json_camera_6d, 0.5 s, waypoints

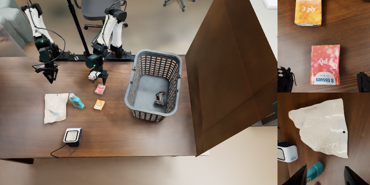R -589 -87 1216, 0 93 37, -3 -37 93, 45. L -284 -72 1264, -12 85 52, -97 -22 13, 78. Camera 1192, 1 -45 -89
{"right": {"position": [-0.589, -0.087, 1.216], "rotation": [-1.000, 0.010, -0.023, -0.025, -0.371, 0.928], "gripper": 0.045}, "left": {"position": [-0.284, -0.072, 1.264], "rotation": [-0.225, 0.485, -0.845, -0.967, -0.216, 0.133], "gripper": 0.078}}

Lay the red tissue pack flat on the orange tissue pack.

{"right": {"position": [-0.589, -0.087, 1.216], "rotation": [-1.000, 0.009, -0.023, -0.025, -0.370, 0.929], "gripper": 0.046}, "left": {"position": [-0.282, -0.081, 1.267], "rotation": [-0.196, 0.473, -0.859, -0.971, -0.217, 0.102], "gripper": 0.078}}
